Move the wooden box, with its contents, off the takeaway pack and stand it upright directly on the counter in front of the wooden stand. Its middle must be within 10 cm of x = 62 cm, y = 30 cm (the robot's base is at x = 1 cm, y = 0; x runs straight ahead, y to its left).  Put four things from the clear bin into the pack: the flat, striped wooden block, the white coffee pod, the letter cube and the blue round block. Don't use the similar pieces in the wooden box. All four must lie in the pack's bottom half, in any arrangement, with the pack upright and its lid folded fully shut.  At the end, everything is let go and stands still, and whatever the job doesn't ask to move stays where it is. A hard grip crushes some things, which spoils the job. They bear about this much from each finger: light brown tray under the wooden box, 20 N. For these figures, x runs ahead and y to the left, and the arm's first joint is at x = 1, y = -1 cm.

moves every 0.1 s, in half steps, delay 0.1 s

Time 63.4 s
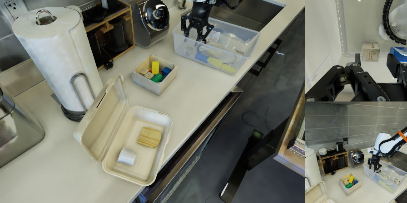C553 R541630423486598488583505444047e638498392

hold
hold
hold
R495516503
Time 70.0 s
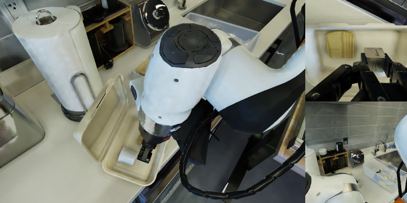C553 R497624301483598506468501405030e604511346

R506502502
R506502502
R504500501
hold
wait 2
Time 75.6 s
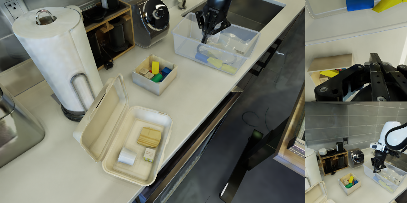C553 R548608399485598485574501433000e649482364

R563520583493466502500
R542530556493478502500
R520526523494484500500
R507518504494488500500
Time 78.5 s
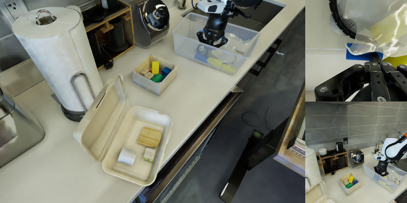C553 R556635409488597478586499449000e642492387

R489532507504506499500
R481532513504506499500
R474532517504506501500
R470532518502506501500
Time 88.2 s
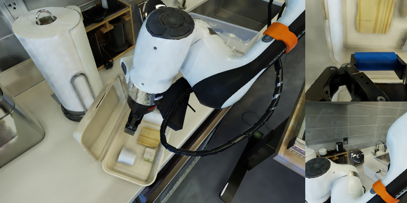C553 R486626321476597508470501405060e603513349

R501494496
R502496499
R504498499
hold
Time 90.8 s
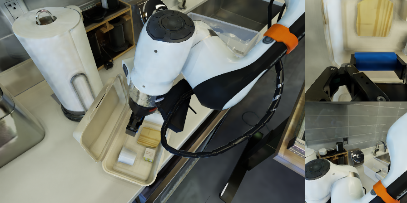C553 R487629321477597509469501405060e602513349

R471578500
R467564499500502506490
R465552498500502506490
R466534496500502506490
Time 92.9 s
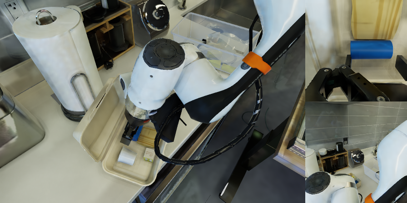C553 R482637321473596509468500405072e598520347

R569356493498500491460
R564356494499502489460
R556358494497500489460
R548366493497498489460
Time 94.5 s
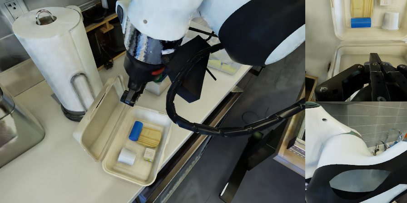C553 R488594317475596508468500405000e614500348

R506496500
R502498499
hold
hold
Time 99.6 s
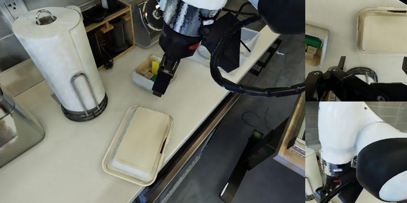C553 R505591329479598507469501405089e629489351

hold
hold
hold
hold
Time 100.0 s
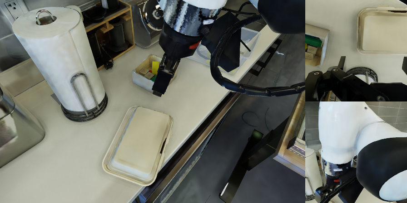C553 R506591329479598507469501405089e629489351

hold
hold
hold
hold
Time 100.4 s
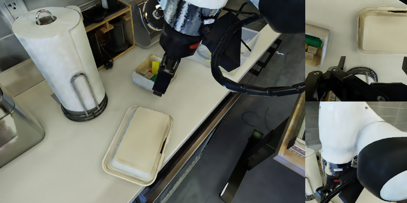C553 R506591329479598508469501405089e629489351

hold
hold
hold
hold
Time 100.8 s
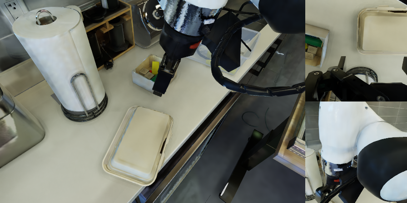C553 R506591329479598507469501405089e629489351

done
